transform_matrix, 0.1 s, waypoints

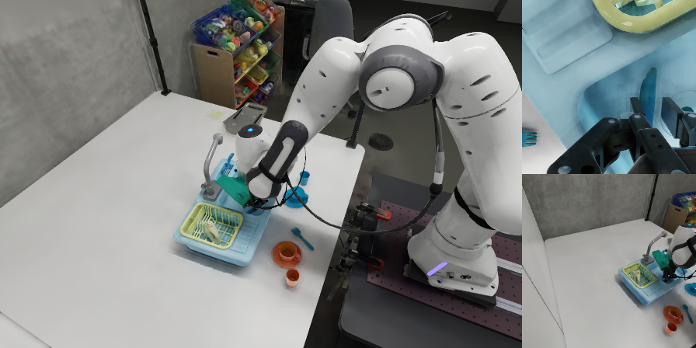R 569 -9 71, 0 0 -100, 91 -41 0, 27. Camera 295 543 907, 27 -62 -74, -92 -40 0
matrix: 0.406 0.914 -0.004 0.569 0.914 -0.406 -0.004 -0.009 -0.006 -0.002 -1.000 0.071; gripper: 0.027

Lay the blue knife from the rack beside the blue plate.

matrix: 0.402 0.915 -0.002 0.570 0.915 -0.402 -0.006 -0.011 -0.006 0.000 -1.000 0.057; gripper: 0.026
